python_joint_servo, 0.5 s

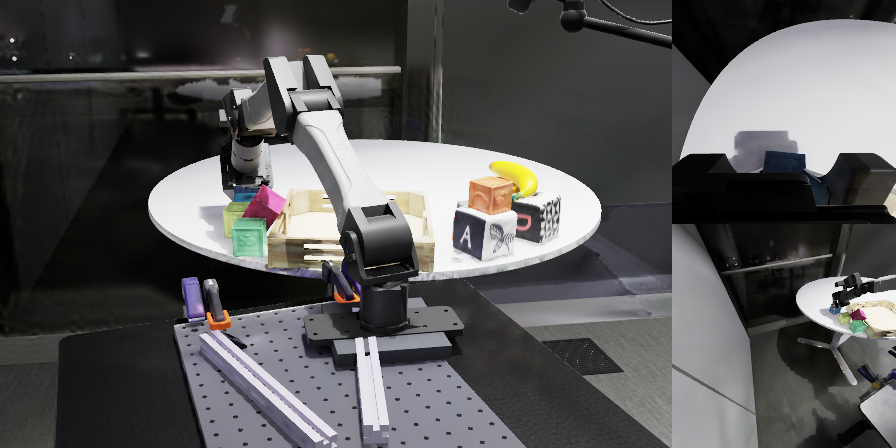R joints 15 152 125 -16 9 8, 632 147 32, 74 4 -67, 5 -100 0, 47. Camera -850 197 493, 93 -15 -33, -16 -99 0
arm.servo_j([0.260, 2.652, 2.189, -0.279, 0.156, 0.140])
arm.gripper.move(0.047)

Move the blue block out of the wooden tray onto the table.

arm.servo_j([0.261, 2.650, 2.192, -0.282, 0.163, 0.142])
arm.gripper.move(0.067)
